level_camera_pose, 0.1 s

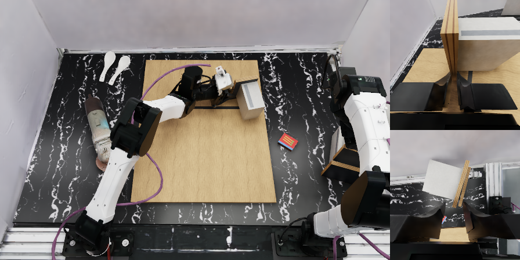R 452 748 421, 71 70 -5, -8 1 -100, 45. L 136 909 698, 94 19 26, 22 21 -95, 13. Camera 953, 0 86 51, 100 0 0
R613687355571570495492501400045 L534727424594519526522521405013

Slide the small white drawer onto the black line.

L535728425594521527523520405008
